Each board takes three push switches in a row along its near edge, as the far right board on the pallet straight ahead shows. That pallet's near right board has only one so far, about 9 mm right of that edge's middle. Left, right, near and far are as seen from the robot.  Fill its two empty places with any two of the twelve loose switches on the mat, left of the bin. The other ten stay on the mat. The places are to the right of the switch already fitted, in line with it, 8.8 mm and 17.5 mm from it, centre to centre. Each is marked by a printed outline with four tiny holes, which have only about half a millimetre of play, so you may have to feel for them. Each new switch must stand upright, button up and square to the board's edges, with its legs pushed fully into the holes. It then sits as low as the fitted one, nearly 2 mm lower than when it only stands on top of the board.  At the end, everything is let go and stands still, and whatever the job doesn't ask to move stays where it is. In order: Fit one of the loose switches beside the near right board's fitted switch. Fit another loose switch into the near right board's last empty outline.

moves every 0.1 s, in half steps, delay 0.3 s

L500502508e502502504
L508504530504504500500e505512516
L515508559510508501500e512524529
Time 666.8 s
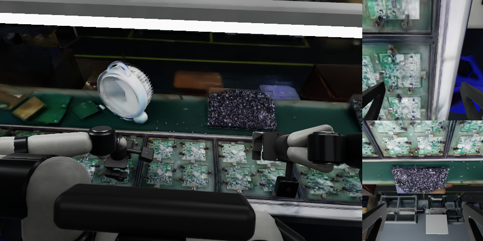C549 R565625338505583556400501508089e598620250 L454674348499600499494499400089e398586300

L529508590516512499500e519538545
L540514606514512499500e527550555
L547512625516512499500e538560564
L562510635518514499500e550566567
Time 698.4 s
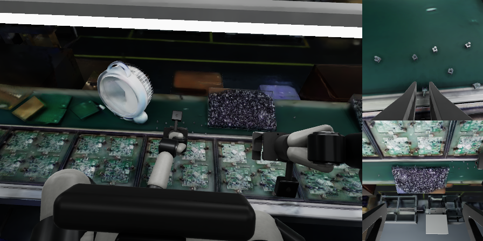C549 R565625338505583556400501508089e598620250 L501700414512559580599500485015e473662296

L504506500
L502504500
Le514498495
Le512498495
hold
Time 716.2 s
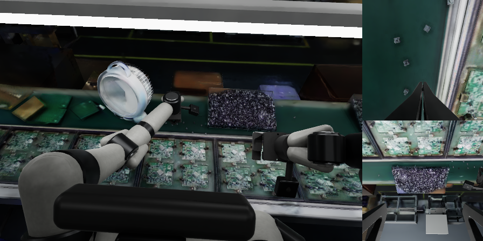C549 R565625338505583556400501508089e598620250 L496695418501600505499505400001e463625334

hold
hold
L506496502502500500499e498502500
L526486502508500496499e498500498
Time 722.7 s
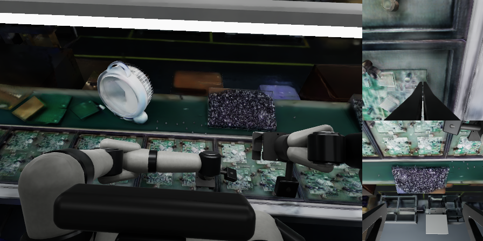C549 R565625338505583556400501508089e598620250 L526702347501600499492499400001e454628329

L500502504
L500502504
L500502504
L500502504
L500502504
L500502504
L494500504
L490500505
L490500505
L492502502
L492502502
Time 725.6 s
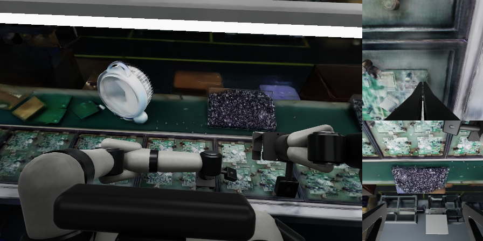C549 R565625338505583556400501508089e598620250 L526702347500600499493499400001e455628329

L512494495
L512494495
L512496495
L510478497
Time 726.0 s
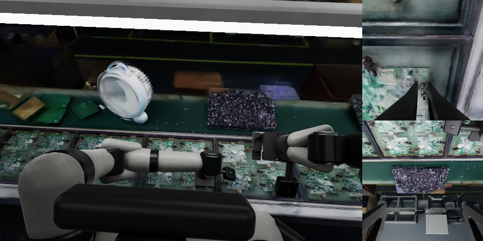C549 R565625338505583556400501508089e598620250 L524703348499600499495499400012e455628329

L508460498
L476442499500502498533
L444432505500502500533
L412438511500498502521
L405444516
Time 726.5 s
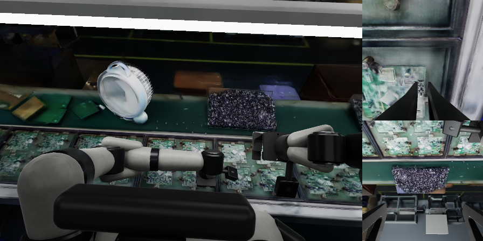C549 R565625338505583556400501508089e598620250 L526696346501600499492499400024e452624330

L438468508
L474490507
hold
hold
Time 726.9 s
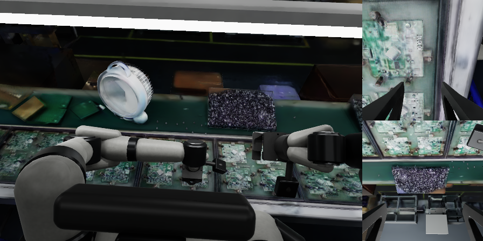C549 R565625338505583556400501508089e598620250 L510686348500600500493500400044e441617331

hold
hold
hold
hold
hold
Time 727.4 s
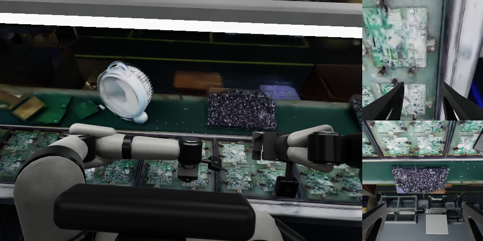C549 R565625338505583556400501508089e598620250 L510685348500600500493500400044e439615331

hold
hold
hold
hold
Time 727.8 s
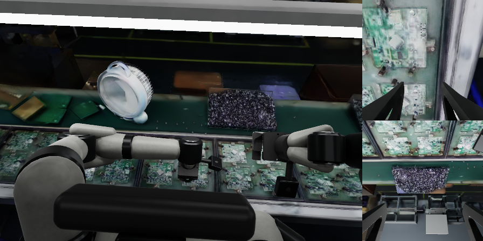C549 R565625338505583556400501508089e598620250 L510685348500600500493500400044e439615331

hold
hold
hold
hold
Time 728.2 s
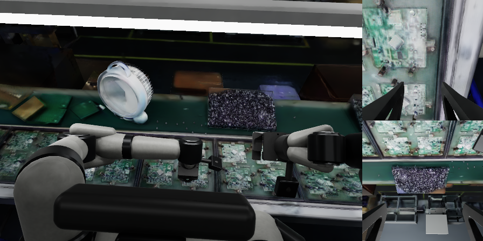C549 R565625338505583556400501508089e598620250 L510685348500600500493500400044e439615331

done
